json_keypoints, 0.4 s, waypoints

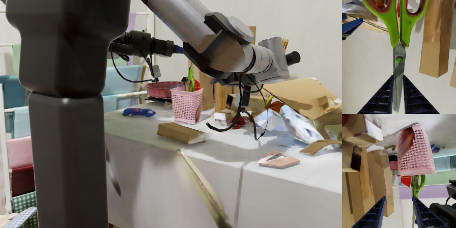R 454 -175 155, 37 84 -40, -90 44 8, 46. L 467 -50 251, 75 -62 -23, 61 78 -11, 17. Camera -682 -868 350, 76 61 -22, 62 -78 0
{"right": {"points": [409.4, -275.3, 203.1, 483.3, -189.1, 152.3, 424.5, -160.3, 157.9]}, "left": {"points": [376.7, 24.6, 278.8, 478.2, -35.0, 249.3, 455.6, -64.0, 253.2]}}

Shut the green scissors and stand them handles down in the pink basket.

{"right": {"points": [409.4, -275.4, 202.9, 483.5, -189.3, 152.1, 424.4, -160.4, 157.7]}, "left": {"points": [377.3, 26.6, 211.6, 473.9, -39.0, 182.0, 461.8, -54.7, 184.0]}}
